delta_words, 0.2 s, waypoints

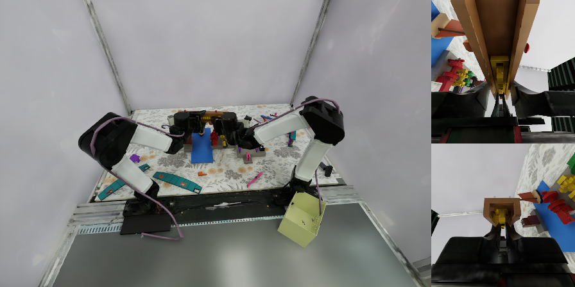R -5 492 691, -22 15 96, 8 99 -14, 10. L -60 500 717, 24 12 96, -7 -99 14, 48. Camera 707, 0 69 73, 100 0 0

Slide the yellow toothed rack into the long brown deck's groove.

R left 7 up 1 near 3 ccw 2 close 4 L right 3 near 2 cw 1 close 43
